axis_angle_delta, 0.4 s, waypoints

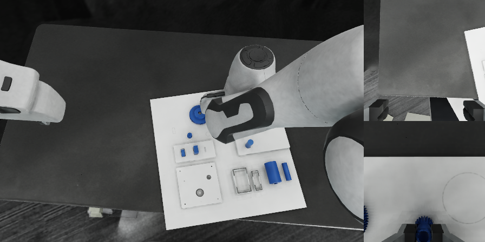R 482 -102 30, 1 0 -100, 18 -98 0, 15. L 329 344 325, 1 1 -100, -3 -100 -1, 78. Camera 150 41 807, 35 1 -94, 3 -100 0

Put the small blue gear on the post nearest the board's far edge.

right position: 1.0 3.3 2.6; gripper: 0.0
left position: 0.0 0.0 0.0
